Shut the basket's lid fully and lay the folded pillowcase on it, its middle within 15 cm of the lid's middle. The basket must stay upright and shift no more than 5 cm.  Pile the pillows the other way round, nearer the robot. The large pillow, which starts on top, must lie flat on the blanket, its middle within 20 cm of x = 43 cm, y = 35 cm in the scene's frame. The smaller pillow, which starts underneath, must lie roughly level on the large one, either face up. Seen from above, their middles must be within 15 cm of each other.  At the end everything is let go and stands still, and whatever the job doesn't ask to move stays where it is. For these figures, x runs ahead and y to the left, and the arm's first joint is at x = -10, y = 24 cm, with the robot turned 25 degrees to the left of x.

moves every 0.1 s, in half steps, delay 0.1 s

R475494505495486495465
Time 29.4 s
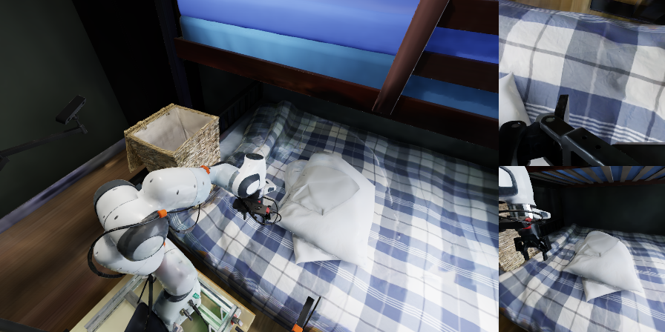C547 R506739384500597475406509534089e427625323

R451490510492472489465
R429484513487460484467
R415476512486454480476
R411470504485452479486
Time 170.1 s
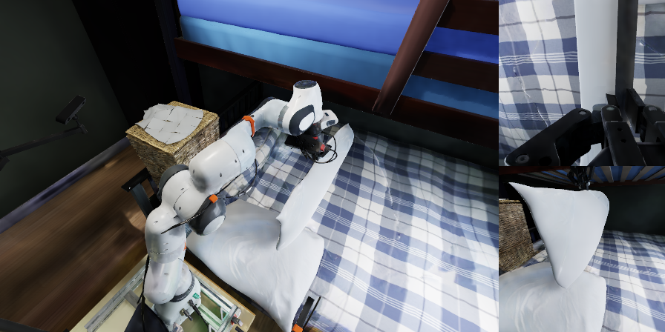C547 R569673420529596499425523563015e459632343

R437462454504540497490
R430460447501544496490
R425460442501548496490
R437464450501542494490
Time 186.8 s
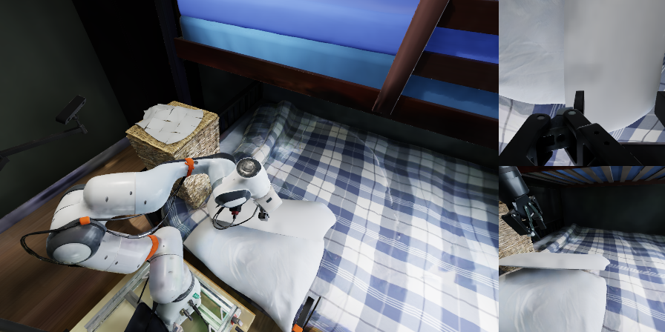C547 R520707381522594524517472595065e391633326

R496560450547500500500
R494566452551500502500
R485570466553500501500
R478570480553500501500
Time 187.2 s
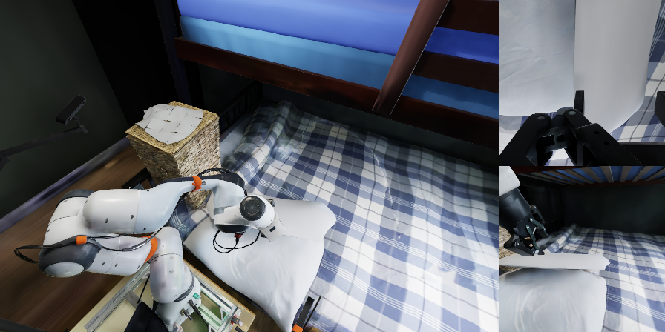C547 R522714372522587545518451586065e392633319

R475570489553500501500
R474570493551500502500
R475568499545500501500
R480566504539500502500
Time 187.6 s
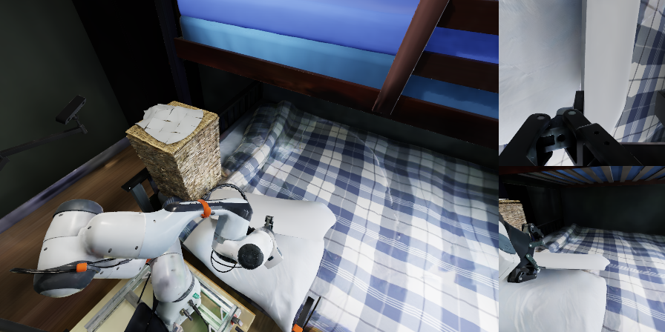C547 R521723368523572565519431570065e395634310

R484558510531498502500
R488552513523498501500
R490544512515498503500
R491540514511498502500
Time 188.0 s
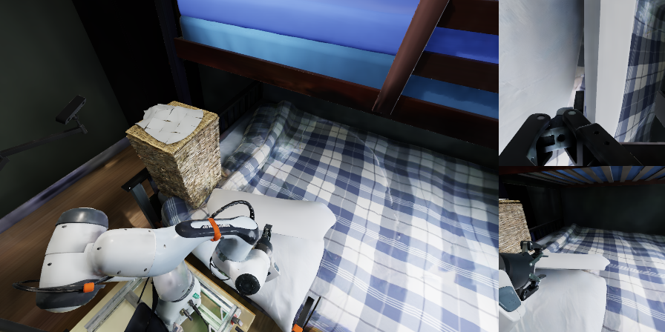C547 R520730367523561576519421558065e401633304

R491536514509498502500
R491534514509500502500
R490532512509500502500
R490532512509500502500
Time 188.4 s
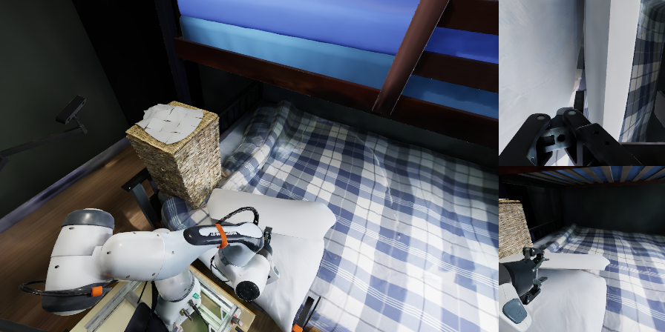C547 R520733367523557578519418554065e405632302

R488528511507498503500
R488522511
R488516513e515496503
R490512512e509496504
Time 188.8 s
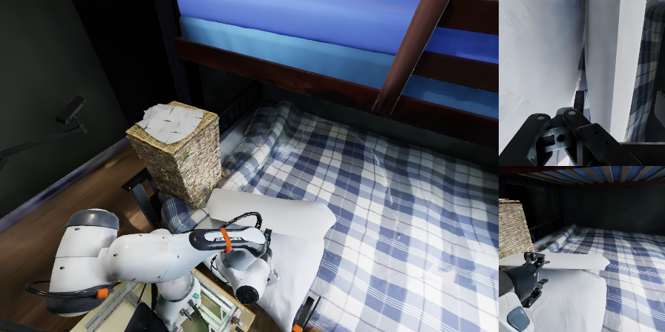C547 R520736367523556580519417552065e408632302

R491510514
R488508513
R488508513
R490506510
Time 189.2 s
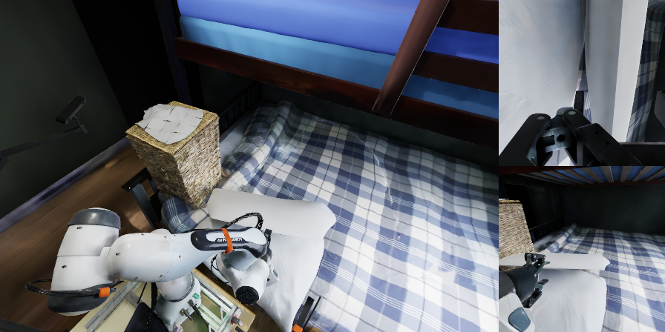C547 R520736368523555580520417552065e409631302

R493502507
R495500505
hold
hold
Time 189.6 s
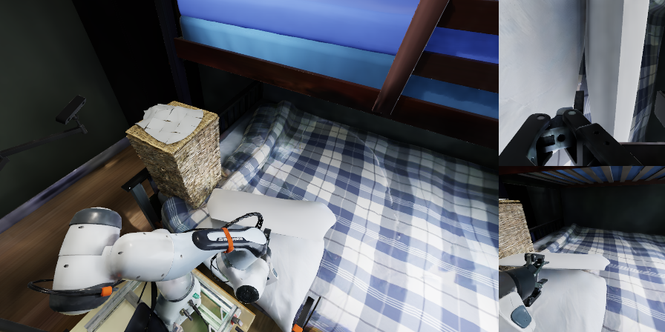C547 R519737369522555580520417552065e410631302

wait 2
R506508517
R511520534
R510520531
R515532532
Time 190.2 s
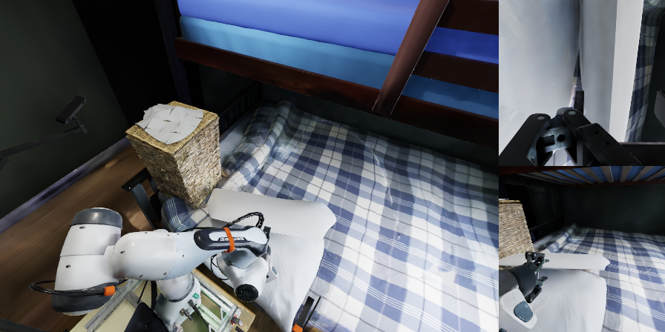C547 R518737372522553582519415550065e411631302

R522532526494502501500
R527528523494502499500
R525522513494502499500
R526520509494502499500
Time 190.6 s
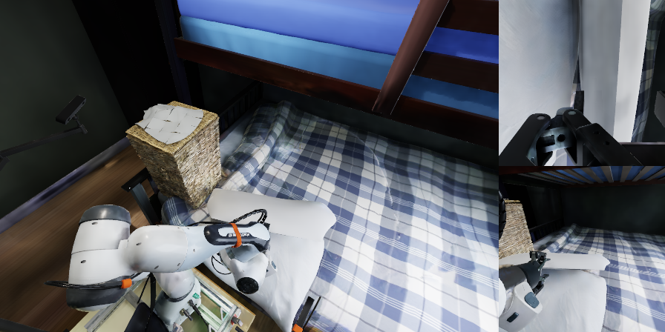C547 R518741378521553582519416550065e417629304

R526518507
R526516507
R526516507
R524516505
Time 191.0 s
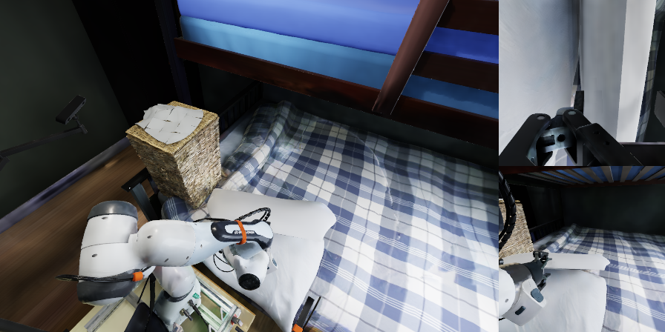C547 R519742381521554582519416550065e422628306

R524516505
R523516503
R522512499
R522510496
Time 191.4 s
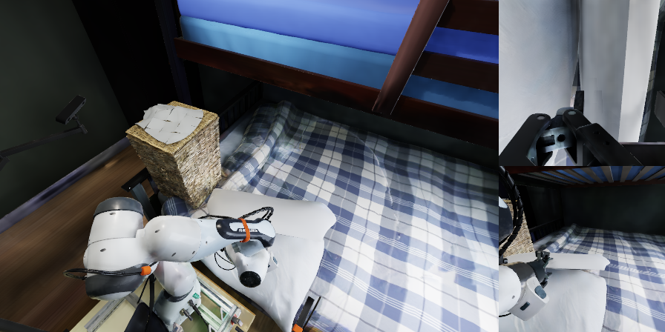C547 R520744383521554582519416550065e425627308

R519508492
R518506490
R516504490
R516504490
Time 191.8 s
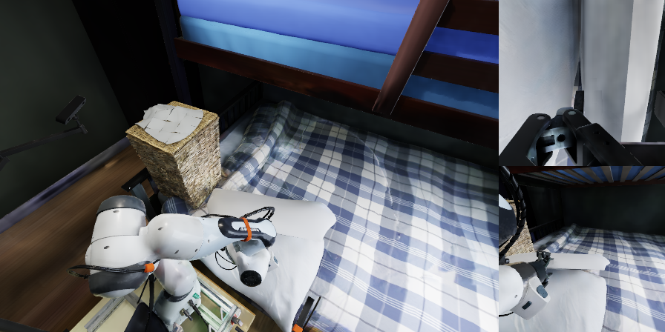C547 R521744383521554581519416551065e426627309

R515502493
R509502496
R504502499
hold
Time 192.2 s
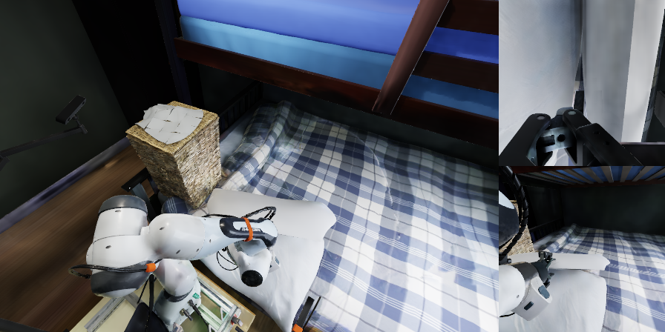C547 R523745382522555580520417552065e427627309

hold
hold
hold
hold
R500498500502502500460
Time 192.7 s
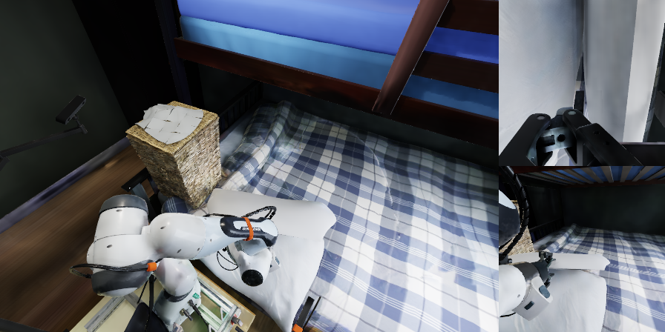C547 R523745382522556580520417552065e427627309

R500498500502502500460
R500500500500500500460
R498500498500500500460
R498500498500500500460
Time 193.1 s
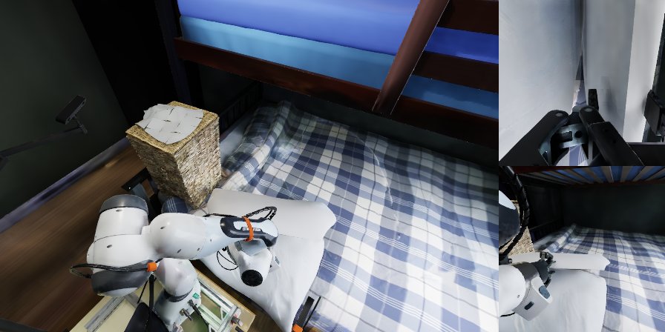C547 R523745382522555580520417552039e427627309

R498500498500500500466
R498500498500500500475
R498500500500500500478
R498500500500500500479
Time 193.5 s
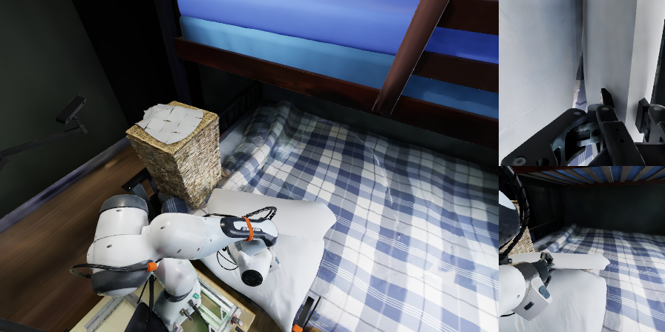C547 R523745382523555580520417552022e428627309

R498500500500500500479
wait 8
R489512484513500493490
R481524469526502486490
R472536455537502482490
R470544445543504479490
R471548441540504477490
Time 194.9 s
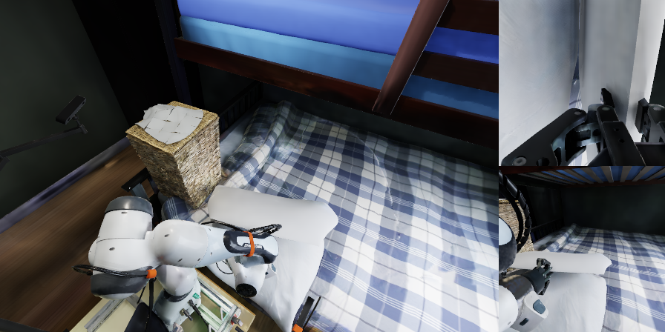C547 R520747379526543586516410540021e431627309

R475552438536504476490
R475552438529504482490
R475556438521502485490
R473560436514502491490
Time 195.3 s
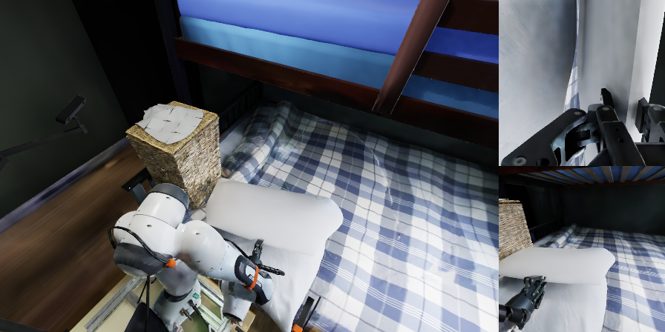C547 R514751373533520592507402519022e446628321

R467564429509502496490
R464572424508502498490
R461576418506504501490
R471568430
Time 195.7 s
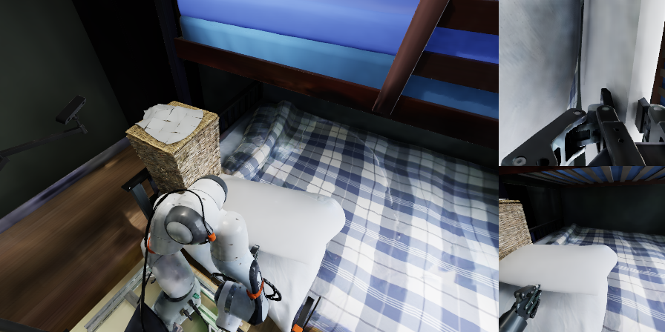C547 R510754367535508593501400508022e467636338

R467570431501500504490
R466570434499498504490
R466568435498496502490
R471564441497498505490
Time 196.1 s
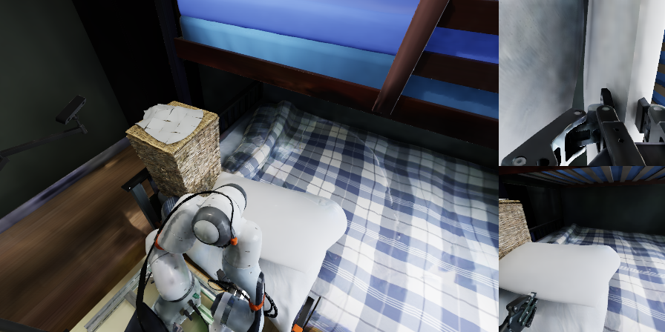C547 R507757362537502593500400502022e481645340

R472564444495498505490
R475564448495498505490
R475560450495498505490
R476560452495498505490
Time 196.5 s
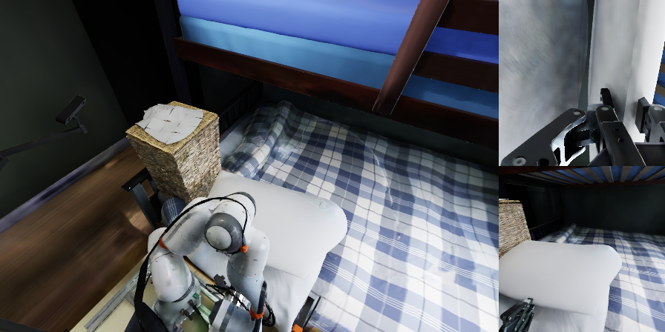C547 R504759359538499593499400499022e488652338

R476560452495498505490
R476560452495498505490
R476558452495498507490
R477554458495498507490
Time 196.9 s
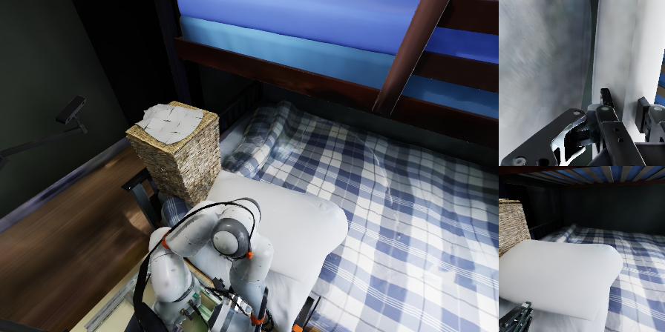C547 R503761357538497592498400498022e492656337

R480550463493496506490
R481546469493496506490
R484544473493496506490
R484542473493496506490
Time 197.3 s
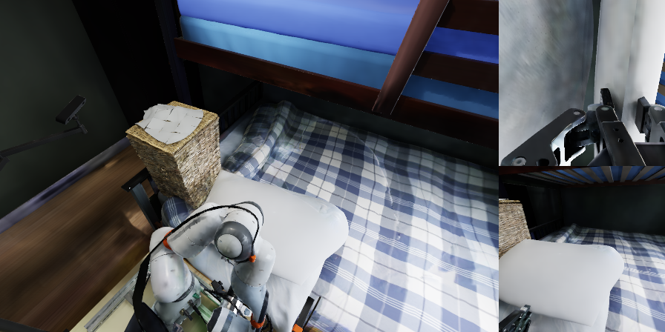C547 R502763355539497592499400497022e494658335

R484540473493496506490
R484540473493496506490
R484540473493496506490
R484540473493496506490
R484540473493496506490
R484540473493496506490
R484540473493496506490
R484540473493496506490
R484540473493496506490
R486540472493496506490
R500500500500500500490
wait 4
Re502502500
R503498516496500503490
R506494531493500506490
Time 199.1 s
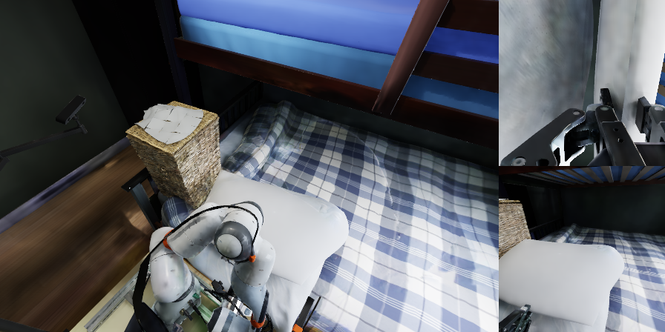C547 R502762355539497592498400497023e493657336

R512490549489500506490
R514486558488500509490e421418531
R511484565488498511490e407410525
R506482570488498511490
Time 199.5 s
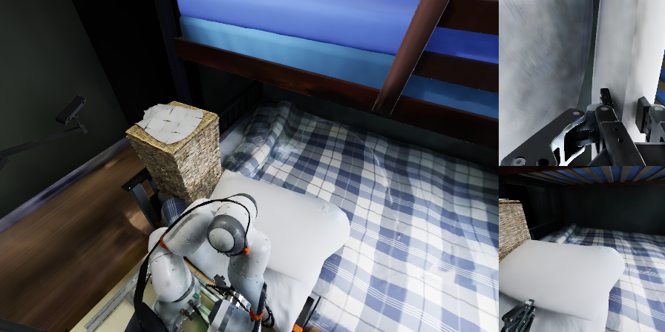C547 R505762360540502592500400502023e487651338

R500482571488496511490
R497482572488496511490
R495486577489496508490
R492490589488492509490
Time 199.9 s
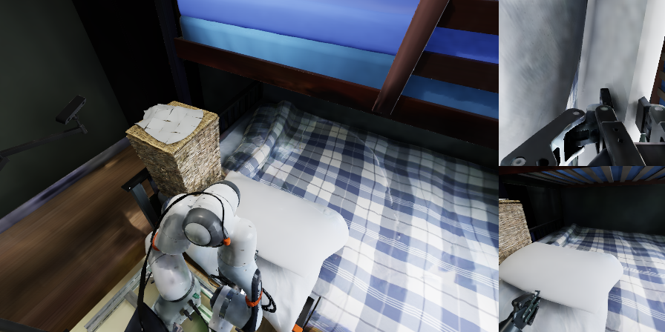C547 R509759366542509590503400508023e473639338

R487498576491492508490
R488498572491492508490
R487500566493492507490
R487500564494492509490
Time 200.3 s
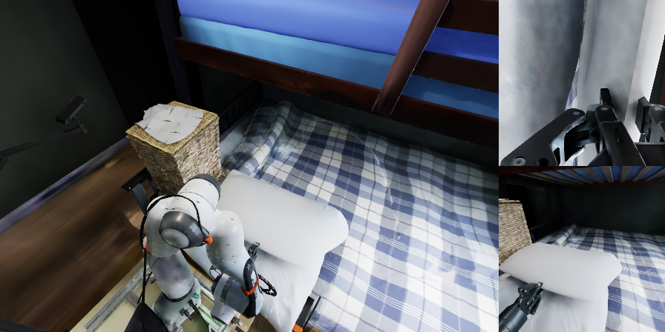C547 R511757373542514590505401513023e461632335

R485500556496492509490
R483502555498490509490
R480504551497490507490
R480506551497490507490
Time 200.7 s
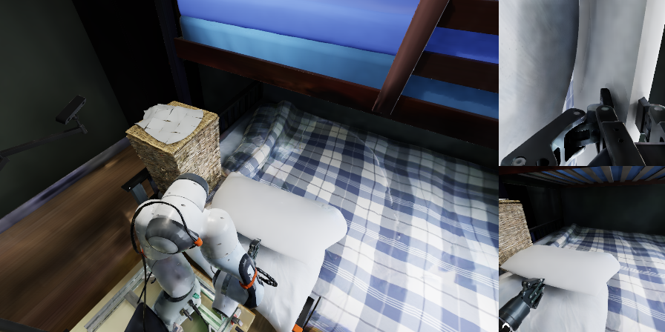C547 R513756376542517589506401516022e455629331

R480506553498492509490
R480506553496492509490
R480504551498492509490
R479504545499490506490
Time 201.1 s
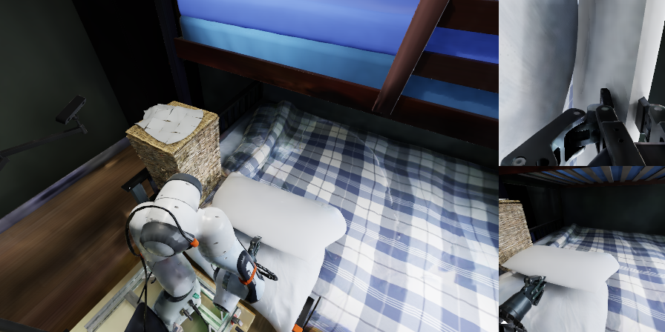C547 R513756379542519589507402518022e452628330

R478506539499490506490
R477508535501490506490
R476508533501492506490
R476508532502492508490
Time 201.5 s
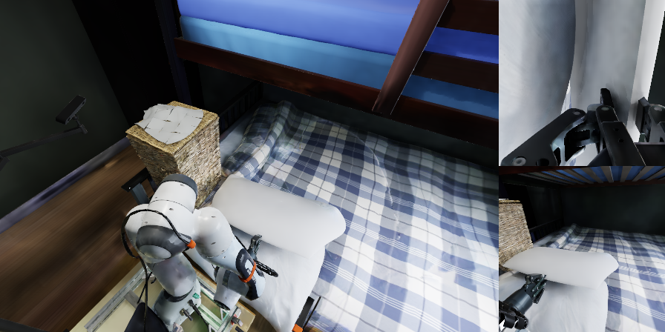C547 R514756380542520588507402519022e450627328

R476510532502492508490
R476510532502490508490
R476510532501490506490
R475510530501490506490
R475510530501490506490
R475510530501490506490
R475510530501490506490
R475510530501490506490
R479502537509490502490
R482494541516490501490
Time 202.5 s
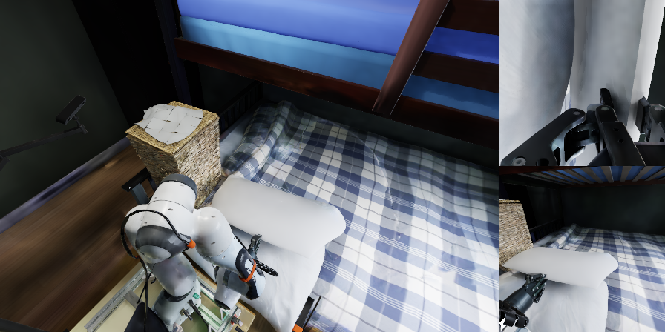C547 R514755381542520589507402519023e450628329

R485486544525490495490
R488482541531490492490
R494480532534492489490
R502476522540494486490
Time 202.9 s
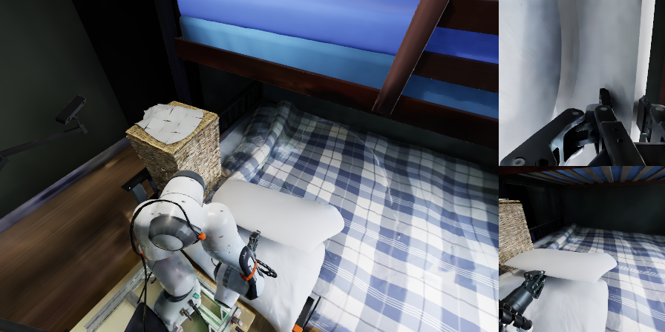C547 R512753385540511591505401510024e456630335

R507472513543496483490
R511464504547498478490
R516464501539500482490
R518462507531498481490
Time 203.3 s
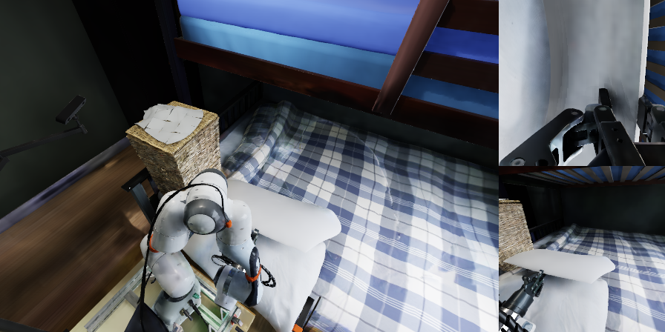C547 R510753386539496592501400495025e470639347

R520464516521498485490
R521462520517496484490
R521462524515498485490
R521462524515498485490
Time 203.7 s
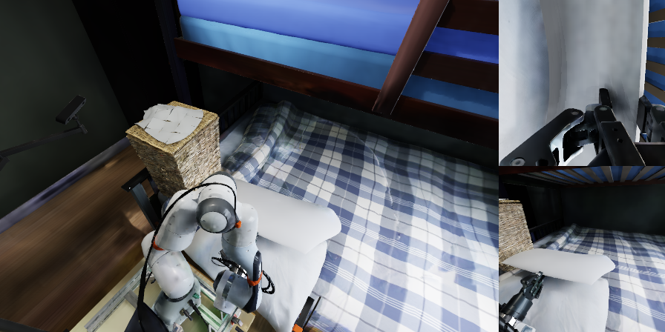C547 R510753384540492591501400491025e476644350

R521462524515498485490
R521462524515498485490
R521462524515498485490
R521464524515498485490
R521464522515498485490
R521464522515498485490
R521464522515498485490
R500500500500500500490
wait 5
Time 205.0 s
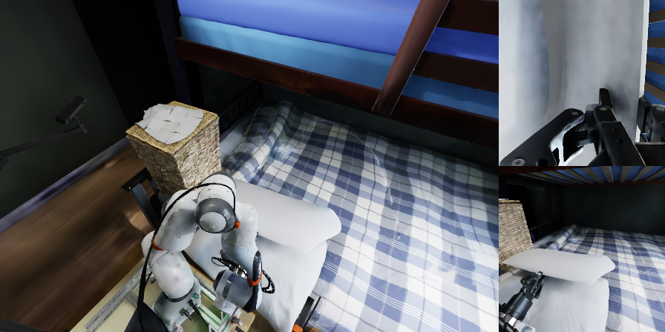C547 R510753384540492591501400491025e476643350

hold
R504484499500498498490
R508466498498496498490
R512450498495494497490
R518436496497492496490
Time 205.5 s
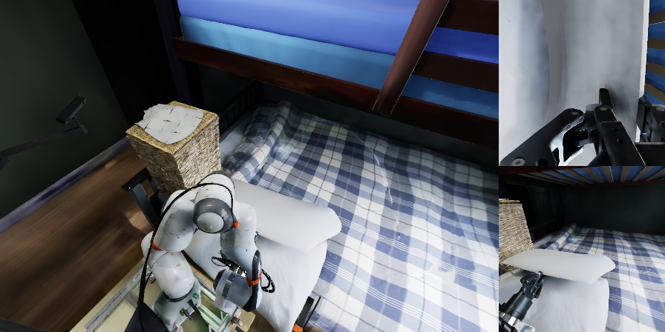C547 R510752385539494592500400493025e473641348

R518422490500492498490
R521406485502492498490
R523392481504492497490
R526380478505490497490
